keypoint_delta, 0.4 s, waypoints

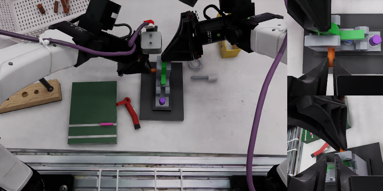R 51 549 321, -97 22 -10, 3 53 85, 11. L 9 596 307, 83 55 -2, -3 0 -100, 9. Camera 690, -1 93 36, 100 1 0

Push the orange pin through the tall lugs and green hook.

R500500500501505509500494491 L505500500499500511499500492
